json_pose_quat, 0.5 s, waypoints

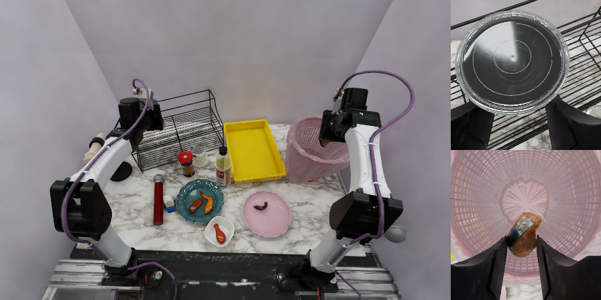R 433 -397 275, 65 -15 -74, -21 -98 1, 37. L 531 288 262, 94 -3 -35, -3 -100 0, 56. Camera -104 -24 846, 63 1 -78, 2 -100 0
{"right": {"position": [0.433, -0.397, 0.275], "rotation": [0.042, 0.928, -0.098, 0.357], "gripper": 0.037}, "left": {"position": [0.531, 0.288, 0.262], "rotation": [0.010, 0.820, -0.013, 0.572], "gripper": 0.056}}

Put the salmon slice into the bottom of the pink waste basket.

{"right": {"position": [0.453, -0.400, 0.243], "gripper": 0.000}, "left": {"position": [0.527, 0.287, 0.224], "rotation": [0.016, 0.821, -0.013, 0.571], "gripper": 0.015}}
